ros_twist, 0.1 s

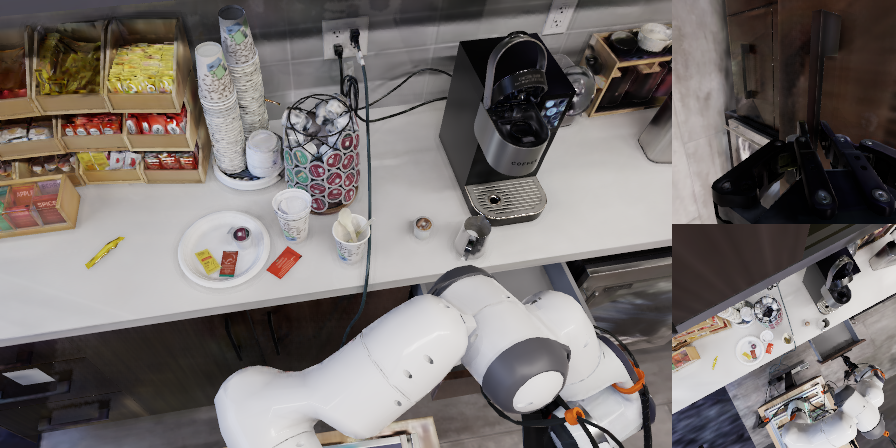R 167 -554 -115, 72 3 -69, 69 3 72, 14. Camera -147 -64 1078, 58 -6 -81, -12 -99 -1

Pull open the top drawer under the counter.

twist: {linear: {x: -0.026, y: -0.002, z: 0.000}, angular: {x: 0.00, y: 0.00, z: 0.00}}
gripper: {position: 0.000}
